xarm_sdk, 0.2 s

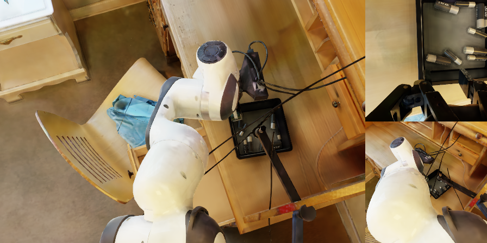R 576 -307 101, -18 -24 -95, -98 13 15, 42. Camera 290 -54 1265, 24 -7 -97, -28 -96 0
arm.set_servo_cartesian([575.8, -307.2, 100.6, 170.9, -14.8, -95.0])
arm.set_gripper_position(406)

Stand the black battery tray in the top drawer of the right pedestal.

arm.set_servo_cartesian([583.8, -337.2, 88.4, 167.4, -13.8, -93.6])
arm.set_gripper_position(403)
